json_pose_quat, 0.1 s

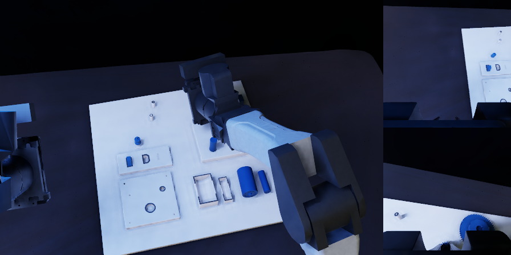R 600 -103 30, 82 20 -54, 23 -97 0, 13. L 346 210 190, 63 1 -78, 2 -100 0, 23. Camera -3 3 823, 57 -9 -82, -15 -99 0
{"right": {"position": [0.600, -0.103, 0.030], "rotation": [0.056, -0.871, -0.104, -0.476], "gripper": 0.013}, "left": {"position": [0.346, 0.210, 0.190], "rotation": [0.003, -0.943, -0.008, -0.333], "gripper": 0.023}}

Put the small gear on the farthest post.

{"right": {"position": [0.600, -0.103, 0.034], "rotation": [0.057, -0.871, -0.103, -0.476], "gripper": 0.000}, "left": {"rotation": [0.004, -0.943, -0.008, -0.333]}}
